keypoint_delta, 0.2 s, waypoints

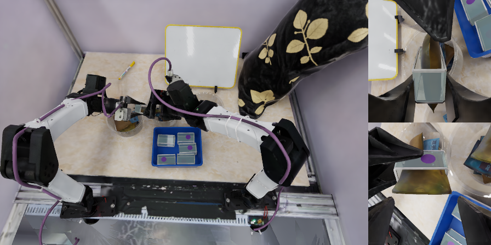R -109 682 424, -67 54 52, 73 60 32, 86. L -169 704 454, 93 35 8, -15 59 -79, 34. Camera 864, 0 87 49, 100 0 0

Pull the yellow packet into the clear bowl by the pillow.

R490501507497494501502501503 L500500500501494508498506491
